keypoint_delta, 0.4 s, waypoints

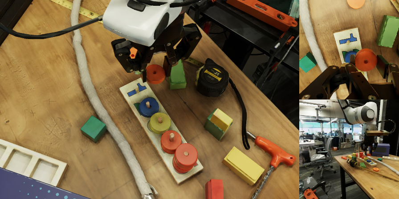R 18 471 303, -1 100 -3, 96 2 29, 36. Camera 560, 2 88 47, 100 -2 0

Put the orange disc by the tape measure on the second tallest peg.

R516507428520501508482499509
